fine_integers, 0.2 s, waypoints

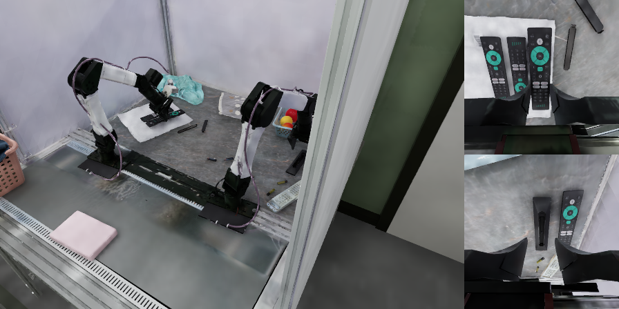R 360 -459 76, 30 -5 -95, -12 -99 1, 61. L 323 231 70, 47 -24 -85, -43 -90 2, 44. Camera -712 -644 902, 70 33 -64, 43 -90 0
36047,-45888,7563,30647,-1884,4826,6120,32349,23147,7039,28233,-6244,8012,4362

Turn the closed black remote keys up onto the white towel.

35338,-45962,6104,30919,-2050,3969,6226,32066,23348,7311,28239,-6497,8298,0
